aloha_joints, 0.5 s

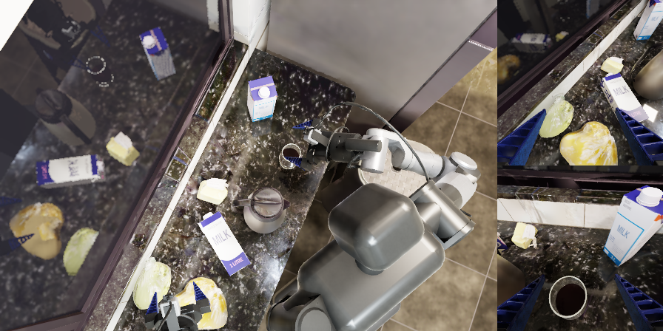R joints -4 -47 13 -138 -38 53 -81, 398 -128 156, 70 51 -51, 59 -81 0, 103. L joints 66 50 70 -131 124 52 137, 240 419 285, 75 -29 -59, -39 -92 -4, 103. Camera 159 244 1541, 18 -15 -97, -61 -79 1
[1.151, 0.870, 1.220, -2.279, 2.173, 0.910, 2.397, 1.00, -0.076, -0.824, 0.225, -2.402, -0.672, 0.925, -1.408, 1.00]

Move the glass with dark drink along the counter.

[1.151, 0.870, 1.220, -2.279, 2.173, 0.910, 2.397, 1.00, -0.168, -0.997, 0.278, -2.416, -0.842, 1.008, -1.411, 1.00]
